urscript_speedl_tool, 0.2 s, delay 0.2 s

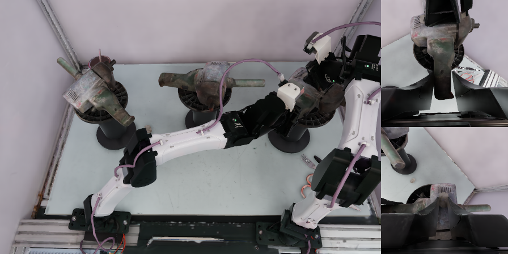R 336 662 582, -45 55 71, 70 -28 65, 24. L 271 720 473, 76 31 57, 63 -13 -76, 47. Camera 967, -3 85 52, 100 4 0

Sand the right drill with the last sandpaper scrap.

speedl(in_tool([-0.008, 0.000, -0.013, -0.02, 0.05, 0.01]), a=5) # right
rq_move(255) # right
speedl(in_tool([0.000, 0.000, 0.000, 0.00, 0.00, 0.00]), a=5) # left
rq_move(253) # left
